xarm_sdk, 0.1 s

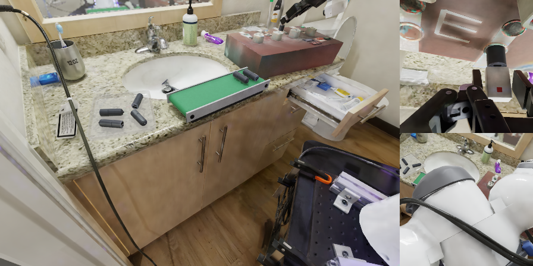R 685 400 135, 23 61 -76, -94 35 0, 36. Camera -309 314 354, 65 30 -70, 45 -89 4
arm.set_servo_cartesian([685.4, 400.3, 134.8, -179.9, 40.4, -110.4])
arm.set_gripper_position(346)

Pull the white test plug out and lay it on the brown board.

arm.set_servo_cartesian([681.7, 398.3, 136.2, -180.2, 40.0, -110.7])
arm.set_gripper_position(341)
